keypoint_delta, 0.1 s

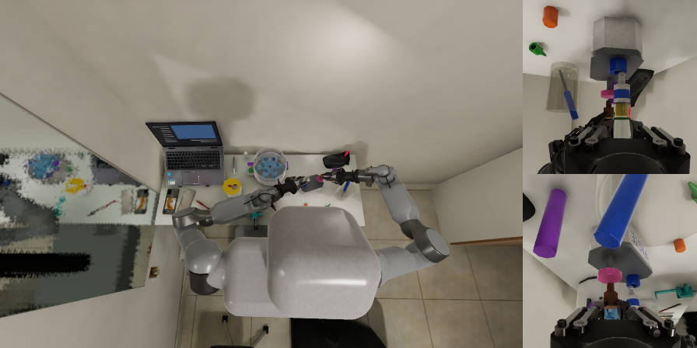R 313 1153 427, -79 57 22, -28 -1 -96, 19. L 216 1134 404, 83 33 45, -48 0 88, 24. Camera 1296, -2 93 36, 100 2 0

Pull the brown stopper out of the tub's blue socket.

R500500500495500482506501519 L502506497512502478489502520
